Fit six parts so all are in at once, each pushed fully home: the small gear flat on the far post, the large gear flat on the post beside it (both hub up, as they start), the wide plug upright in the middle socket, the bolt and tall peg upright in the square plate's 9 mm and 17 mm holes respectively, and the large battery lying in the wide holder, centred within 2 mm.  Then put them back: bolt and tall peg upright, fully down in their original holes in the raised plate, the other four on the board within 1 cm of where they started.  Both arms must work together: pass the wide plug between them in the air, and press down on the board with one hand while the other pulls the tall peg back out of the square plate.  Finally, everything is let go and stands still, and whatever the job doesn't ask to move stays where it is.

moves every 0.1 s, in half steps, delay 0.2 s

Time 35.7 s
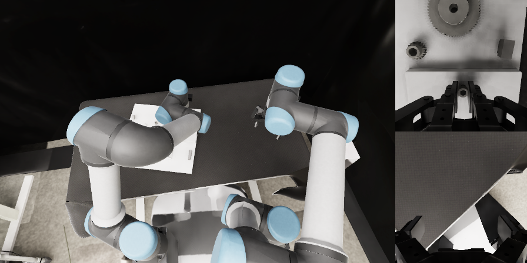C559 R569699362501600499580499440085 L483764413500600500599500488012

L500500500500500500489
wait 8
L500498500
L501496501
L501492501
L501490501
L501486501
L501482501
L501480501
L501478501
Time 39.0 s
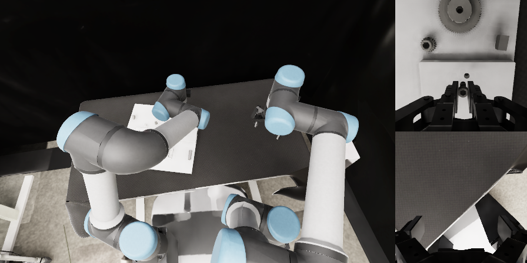C559 R569699362501600499580499440085 L481755412500600500599500488012

L438508476494500503490
L309524413482500505490
L313522414482500505490
L224534346471500506490
L286526370476500505490
L295526357476500503490
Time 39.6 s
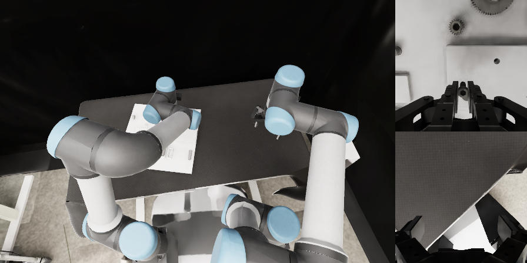C559 R569699362501600499580499440085 L466757406498600495599501488012

L359518393483500501490
L409512428489500501490
L447508457493500502490
L474504479
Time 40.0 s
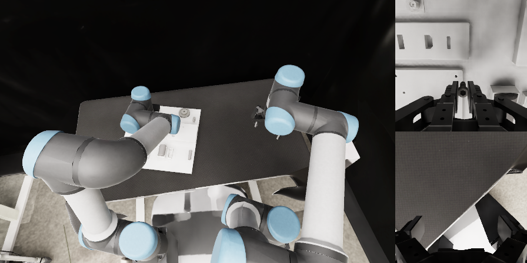C559 R569699362501600499580499440085 L441760390497599486599501488012

L488502489
L494502495
L497500497
hold
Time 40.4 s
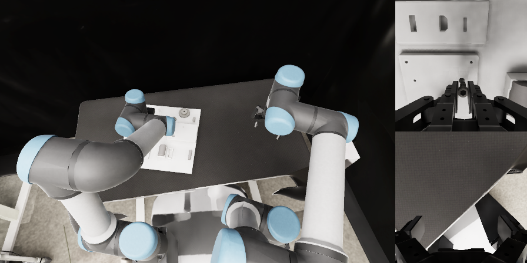C559 R569699362501600499580499440085 L437760386497599484599501488012

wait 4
L501504501
L501506501
L500508503
L501512501
L501512501
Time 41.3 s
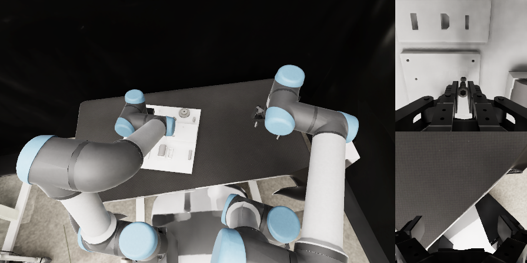C559 R569699362501600499580499440085 L436760386496599484599502487012

L500512500
L500512500
L500510500
L501510501
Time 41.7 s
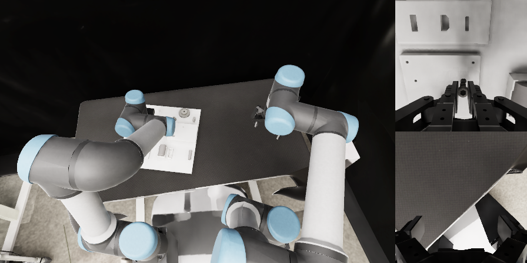C559 R569699362501600499580499440085 L436761386496599484599502487012

L501508501
L501508501
L502506504
L502506504501500499490
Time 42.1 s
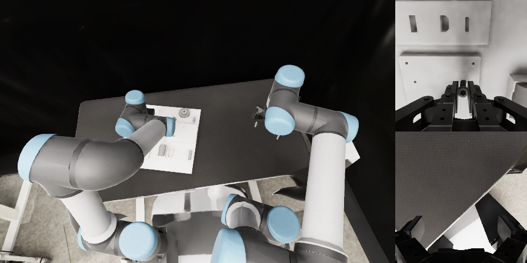C559 R569699362501600499580499440085 L436762387496599484599502487012

L500506503504500498490
L501506501507500498490
L501506499510500498490
L501506499511500497490
L500500500500500500490
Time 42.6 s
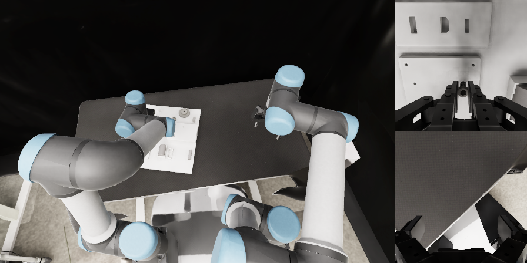C559 R569699362501600499580499440085 L436762387497599485599502487012

L500500500500500500490
hold
hold
hold
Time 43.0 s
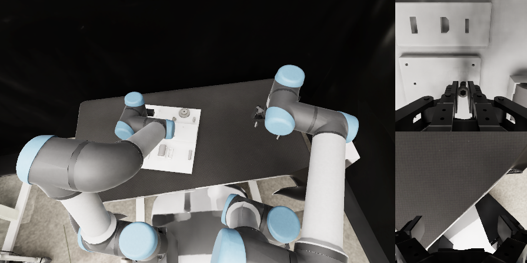C559 R569699362501600499580499440085 L436762387497599487599501487012

L500500500
L501496501
L500494500
L500492500
L500494500
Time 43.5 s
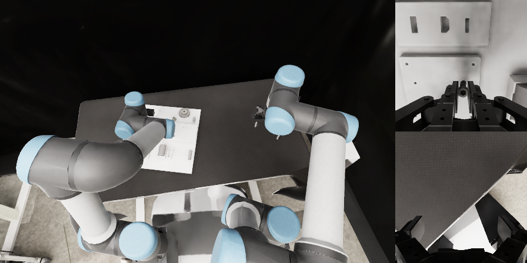C559 R569699362501600499580499440085 L436762387497599487599502487012

L501494501
L500496503
L500496503
L500496503
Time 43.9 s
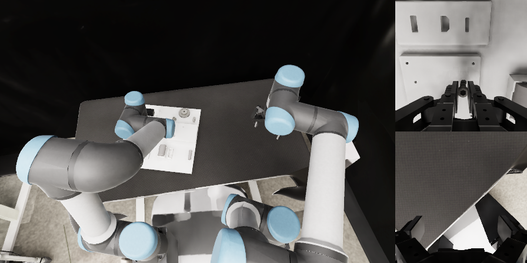C559 R569699362501600499580499440085 L436761387497599487599502487012

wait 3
L500498497
L501496496494500500490
L501496496493500499490
L501498496493500499490
hold
hold
L500504497
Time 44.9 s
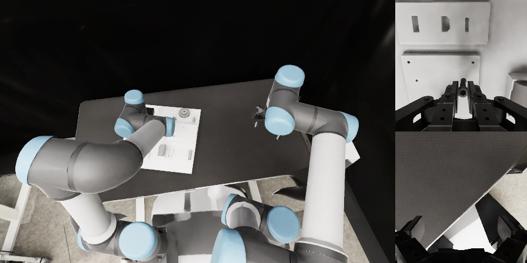C559 R569699362501600499580499440085 L436760387497599485599501487012

L500504497
L500504497
hold
hold
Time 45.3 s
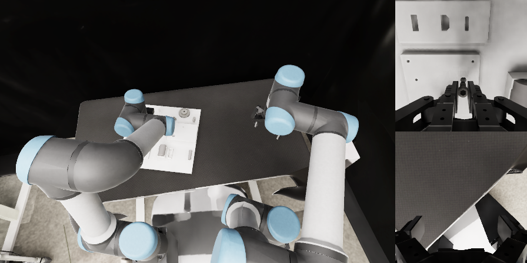C559 R569699362501600499580499440085 L436760386497599484599501487012

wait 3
L500504500
L500506500
L500508500
L500510500
L500510500
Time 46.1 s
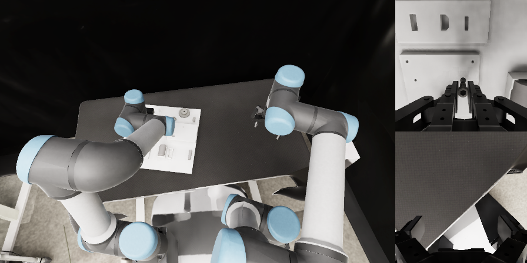C559 R569699362501600499580499440085 L436761386497599484599501487012

L500510500
L500508500
L500506500
hold
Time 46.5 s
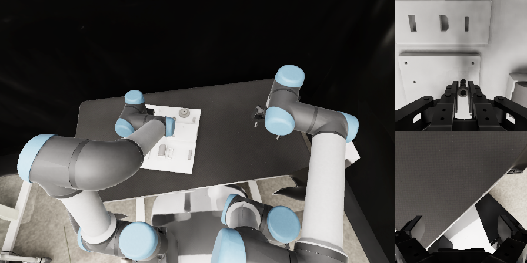C559 R569699362501600499580499440085 L436762386497599484599501487012

L500502503
hold
L502502504
hold
L500502503503500500490
L500502500507500498490
L500502500510500498490
L500500497513500498490
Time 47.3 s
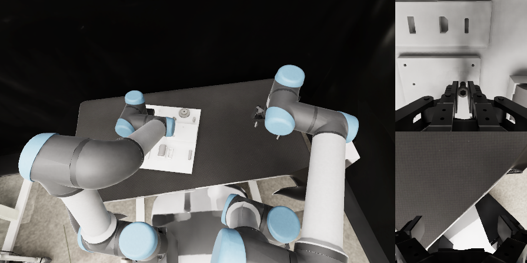C559 R569699362501600499580499440085 L436762387497599484599501487012

L501498499514500497490
L500498497515500498490
L500498497515500498490
L499498499515500498490
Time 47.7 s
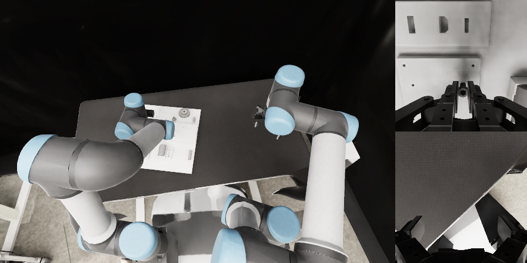C559 R569699362501600499580499440085 L436763386498599488599500487012

L499498499515500498490
L499500499513500498490
L499500499513500498490
L499500499513500498490
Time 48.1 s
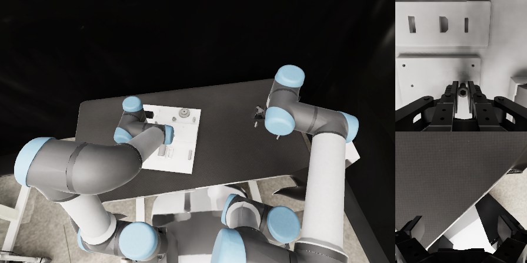C559 R569699362501600499580499440085 L436764386499600494599500487012

L500500500510500498490
L500500500508500500490
hold
L500500500500500500490
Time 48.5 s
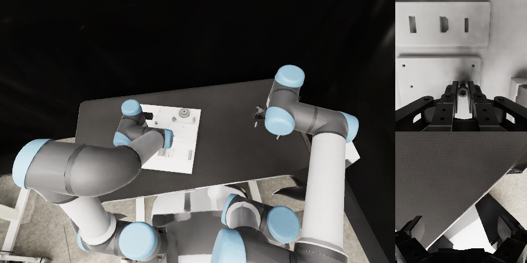C559 R569699362501600499580499440085 L436764386500600499599500488012

hold
hold
hold
hold
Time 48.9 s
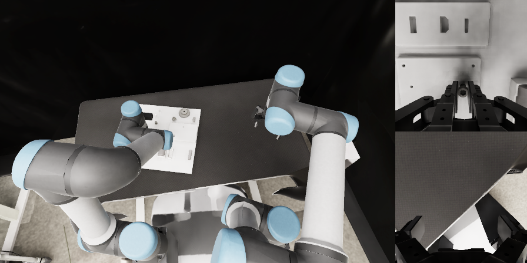C559 R569699362501600499580499440085 L436764386500600500599500488012

L500500500500500500514
L500500500500500500510
L500500500500500500510
L500500500500500500510
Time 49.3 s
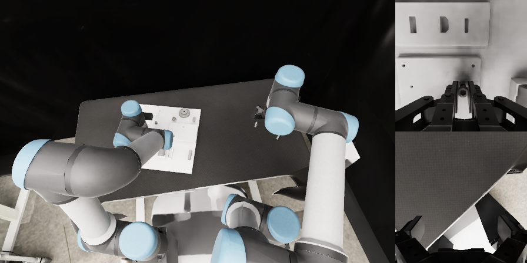C559 R569699362501600499580499440085 L436764386500600500599500488012

hold
hold
hold
hold
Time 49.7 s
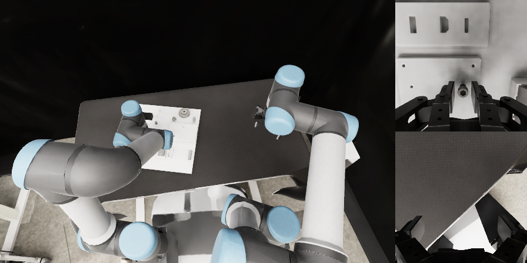C559 R569699362501600499580499440085 L436764386500600500599500488022

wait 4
L500494500
L500490500
L501476501
L503462503
L504464504
L503470506
L503480506
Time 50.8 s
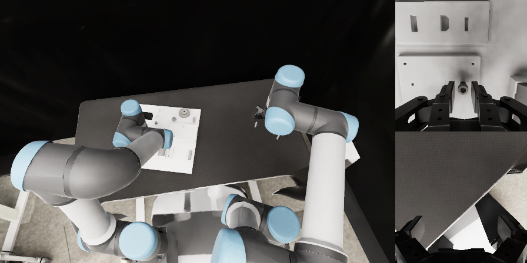C559 R569699362501600499580499440085 L436763385500600499599500488022

L503486506
L503490506
L503492503
L503494503
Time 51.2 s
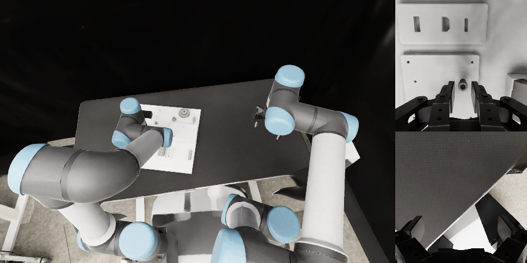C559 R569699362501600499580499440085 L436760386500600499599500488022

L503496503
hold
hold
hold
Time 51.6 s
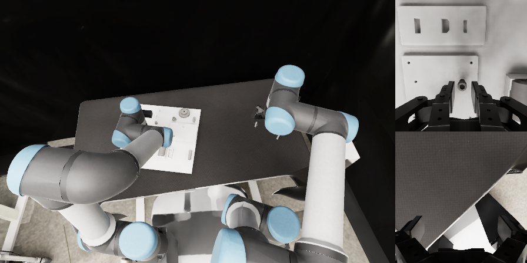C559 R569699362501600499580499440085 L437760386500600499599500488022

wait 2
L512500514
L548496552500504500500
L602494601500506500500
L667494649500510500500
L731498680500512500500
L697500646500510500500
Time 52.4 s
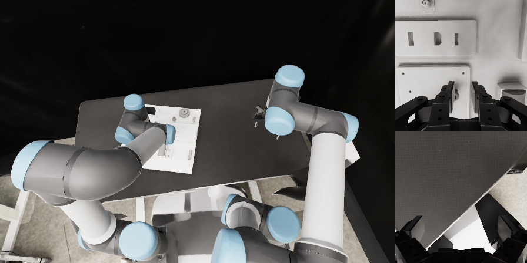C559 R569699362501600499580499440085 L442759392500600500599500486022

L729506644500512500500
L740512629500512500500
L691512596499510501500
L689514583499508501500
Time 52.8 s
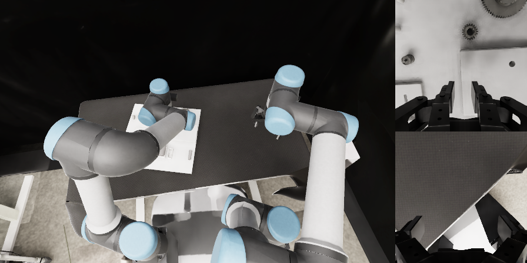C559 R569699362501600499580499440085 L467758412500600501598500482022

L650514558499506501500
L607512537
L566512522
L534510510
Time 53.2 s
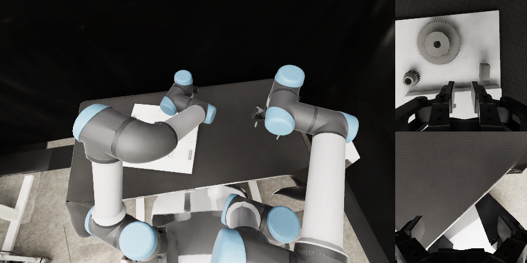C559 R569699362501600499580499440085 L490758423500600501598500478022

L516508504
L504508501
L500508500
L499508499
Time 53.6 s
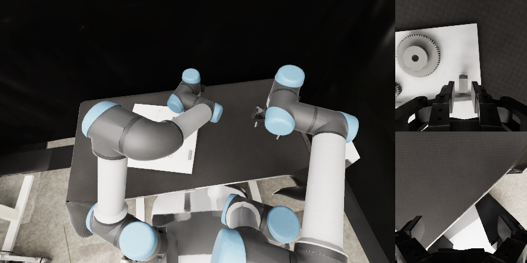C559 R569699362501600499580499440085 L497759425500600501597500477022

L497506500
hold
hold
hold
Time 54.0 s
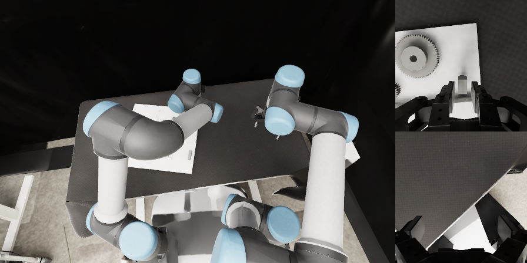C559 R569699362501600499580499440085 L497760425500600500597500477022

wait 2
L500508500
L500528500
L500538500
L500536500
L499526499
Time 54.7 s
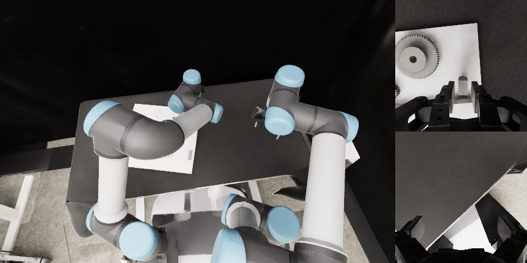C559 R569699362501600499580499440085 L497761425500600500597500477022

L499516499
L500510497
L500506497
L500504497
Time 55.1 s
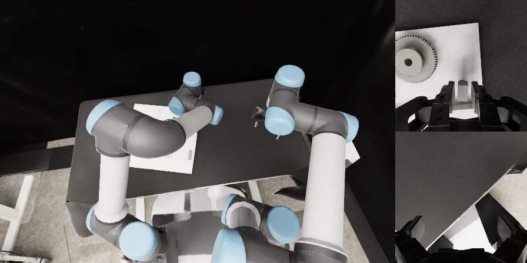C559 R569699362501600499580499440085 L497764425500600500597500477022

L499504499
hold
hold
hold
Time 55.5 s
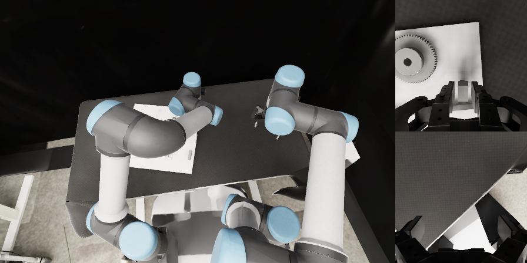C559 R569699362501600499580499440085 L497765425500600500597500477022

hold
hold
L500498500500500500479
L500498500500500500479
L500498500500500500479
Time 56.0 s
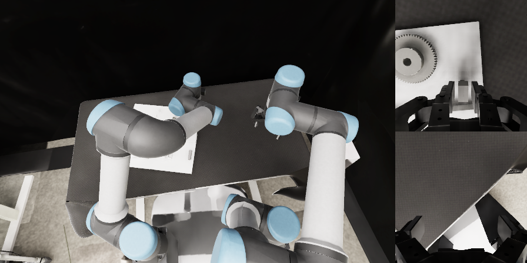C559 R569699362501600499580499440085 L497765425500600500597500477022

hold
L500498500500500500488
L500498500500500500488
L500498500500500500488
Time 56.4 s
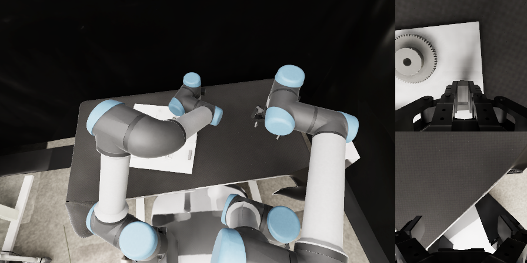C559 R569699362501600499580499440085 L497765425500600500597500477012

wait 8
L500494500
L500488500
L500472500
L500456500
L487438499
L474424496
L474436496
L479452497
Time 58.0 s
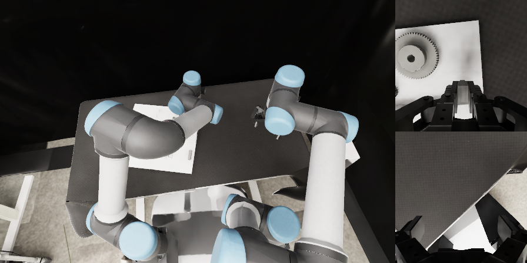C559 R569699362501600499580499440085 L496761424499600500597501477012

L487468499
L494480500
L496488502
L499492501
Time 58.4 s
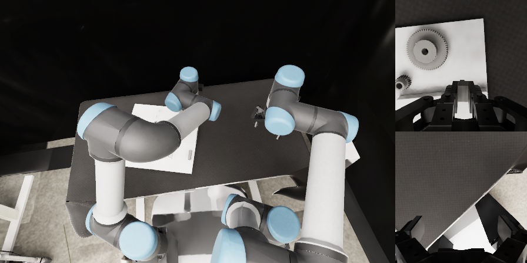C559 R569699362501600499580499440085 L493756423499600500597500477012

L499496501
L501498501
hold
hold
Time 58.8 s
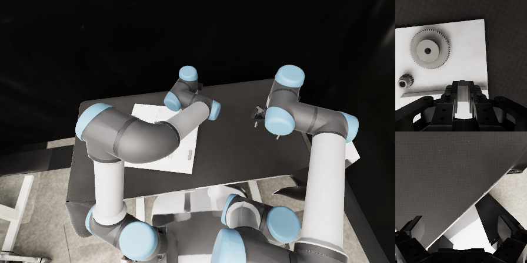C559 R569699362501600499580499440085 L493754423500600500597500477012

hold
L472506499497500497490
L395516491491496495490
L296528471484492488490
L207538442478486480490
L245532444481488483490
L223534415481486477490
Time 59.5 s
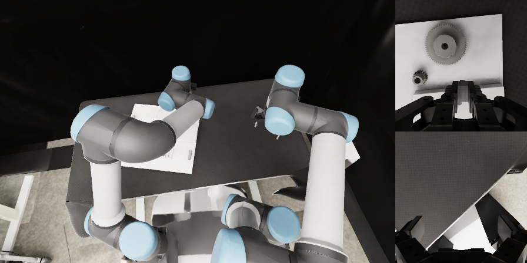C559 R569699362501600499580499440085 L486755423501600499598499478012

L301524430486490482490
L301524416488488481490
L336518421489490482490
L381514440494492486490
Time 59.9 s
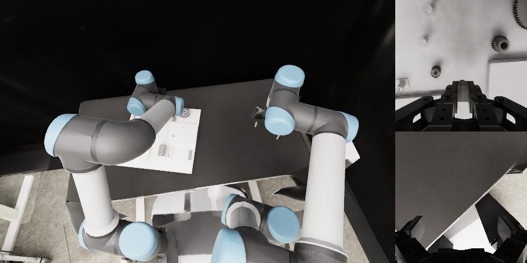C559 R569699362501600499580499440085 L450759415510599490598488484012

L424510458495494490490
L459506474497496494490
L481504485
L492502490
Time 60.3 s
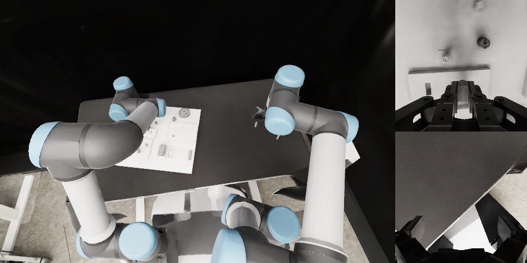C559 R569699362501600499580499440085 L434761408516598488598482488012

L498502493
L500502494
hold
hold
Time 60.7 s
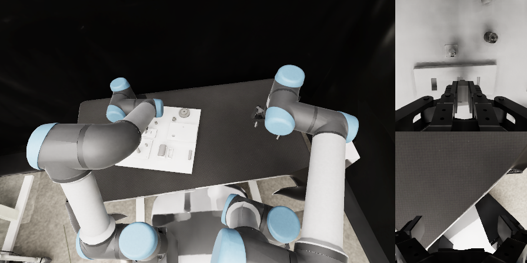C559 R569699362501600499580499440085 L432761407517598487598481489012

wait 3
L500502503
L500506503
L500508503
L500510503
L500512503
L500514500
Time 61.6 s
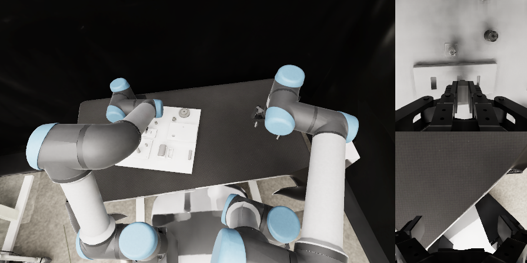C559 R569699362501600499580499440085 L433761407517598487598481489012

L500512500
L500512500
L499510501
L499510501
